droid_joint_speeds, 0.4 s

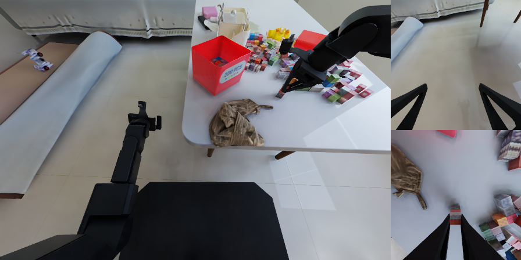R joints -95 60 104 -100 -88 17 65, 546 -269 40, 13 20 -97, 84 -55 0, 19. L joints 5 -10 -1 87 1 0 -34, 602 270 -195, 84 7 -53, -1 -99 -15, 99. Torso joints 280. Base. Camera 220 24 320, 51 1 -86, 0 -100 -1

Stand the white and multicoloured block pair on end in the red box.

[-0.12, -0.02, -0.02, 0.00, -0.19, -0.18, 0.19, 0.87, 0.00, 0.00, 0.00, 0.00, 0.00, 0.00, 0.00, 0.01, 0.000, 0.000, 0.000, 0.000]
